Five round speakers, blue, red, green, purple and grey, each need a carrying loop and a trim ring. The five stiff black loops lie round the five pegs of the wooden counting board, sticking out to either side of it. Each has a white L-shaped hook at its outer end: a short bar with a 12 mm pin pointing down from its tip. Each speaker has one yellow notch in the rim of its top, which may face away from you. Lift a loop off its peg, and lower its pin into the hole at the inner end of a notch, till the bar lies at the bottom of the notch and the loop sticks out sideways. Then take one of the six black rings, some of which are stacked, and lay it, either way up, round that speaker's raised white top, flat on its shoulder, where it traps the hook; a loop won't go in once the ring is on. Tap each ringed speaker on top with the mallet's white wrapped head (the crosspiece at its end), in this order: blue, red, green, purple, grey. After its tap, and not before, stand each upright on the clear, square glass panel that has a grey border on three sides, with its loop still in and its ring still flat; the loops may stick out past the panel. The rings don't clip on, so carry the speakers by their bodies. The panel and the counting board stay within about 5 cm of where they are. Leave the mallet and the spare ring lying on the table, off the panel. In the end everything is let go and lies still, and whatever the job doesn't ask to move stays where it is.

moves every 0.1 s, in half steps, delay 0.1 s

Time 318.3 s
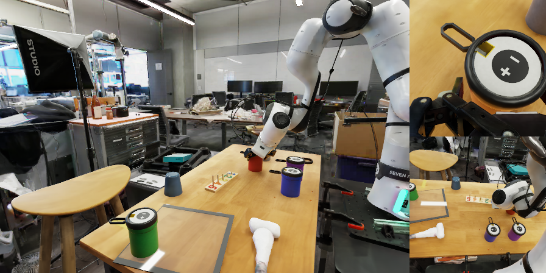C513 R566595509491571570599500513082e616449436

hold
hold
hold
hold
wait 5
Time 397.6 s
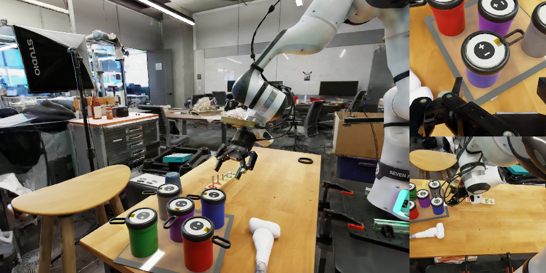C513 R518568411450571451429500571082e623439414

R541438511
R532462506
R522480503
R518490504
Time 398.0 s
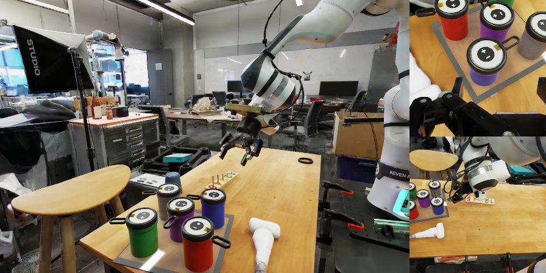C513 R521563412450571451430500571082e630436412

R513490504
R511490506
R509488505
R508490502
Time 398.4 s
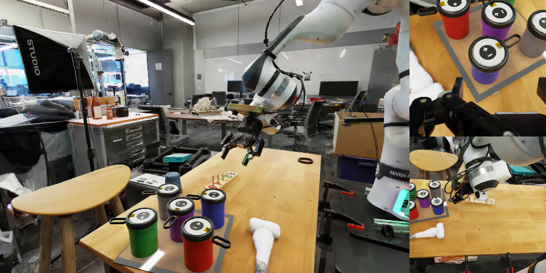C513 R522563412450571451430500571082e631435411

R504492499
R503496499
hold
hold
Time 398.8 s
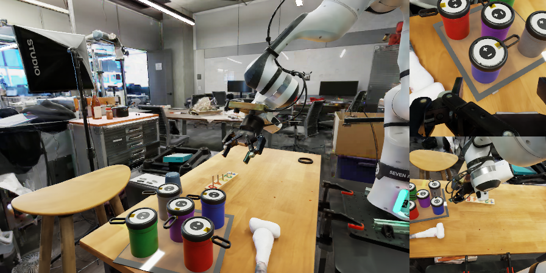C513 R523562413449571451430500572082e632435411

R497504497
R496504499
R498504499
R497504501
R497504501
